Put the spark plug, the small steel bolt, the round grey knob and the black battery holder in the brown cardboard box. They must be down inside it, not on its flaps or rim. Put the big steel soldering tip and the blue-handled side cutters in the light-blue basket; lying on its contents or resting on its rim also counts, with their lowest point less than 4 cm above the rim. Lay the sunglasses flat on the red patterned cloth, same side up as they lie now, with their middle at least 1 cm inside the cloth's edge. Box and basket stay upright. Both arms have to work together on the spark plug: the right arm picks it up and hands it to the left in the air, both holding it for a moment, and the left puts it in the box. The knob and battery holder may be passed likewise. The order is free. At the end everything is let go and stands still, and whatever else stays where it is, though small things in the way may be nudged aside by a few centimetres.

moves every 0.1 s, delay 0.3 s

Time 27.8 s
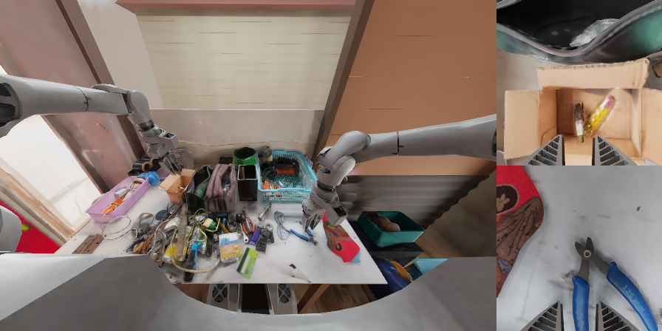C533 R568641341500600500404500471028e625527295 L410603396511599512484514402024e401497303 E500533

L496499500
L497499500
L497500500
L498500500
hold
hold
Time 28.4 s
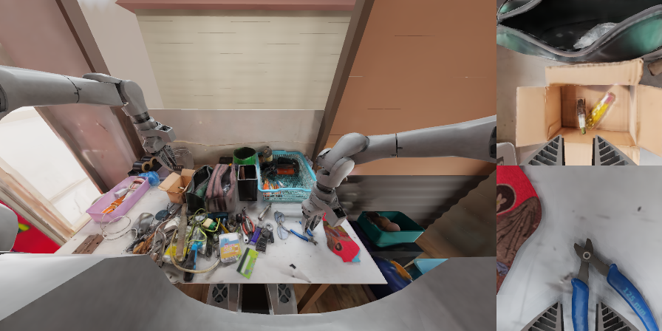C533 R568642341500600500404500471028e625527295 L409598396511598513484515402024e400494301 E500533

hold
R500500500500500500472
R500500500500500500472
R500500500500500500486
R500500500500500500486
R500500500500500500486
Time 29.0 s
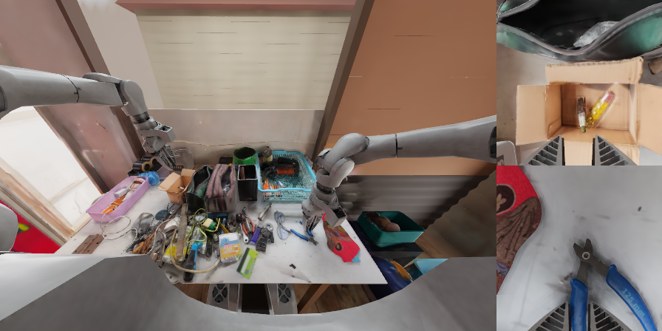C533 R568643341500600500404500471015e625527295 L409598396510599514484515402024e400494301 E500533

hold
R500481502 L517500491500500501500
R500463504 L534500482499501502500
R500446518502500500490 L552497475501502503508
R501438530504500500490 L560497472503502505508
R501436540505500500490 L565496469504503505509e502480490
R501437544505500500490 L564497468504503506505e510478498
